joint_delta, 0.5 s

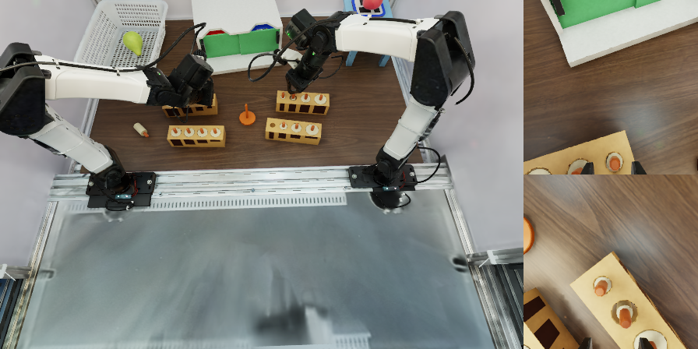R joints 42 98 74 -49 -5 -3, 273 -141 105, 16 24 -96, 72 -69 -6, 29. L joints -57 87 48 -15 -31 -32, 275 143 108, 71 -15 -68, -22 -97 -2, 23. Camera -291 -23 746, 39 -1 -92, -3 -100 0

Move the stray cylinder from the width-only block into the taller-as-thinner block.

R507525528472539527499 L501502499505500501501
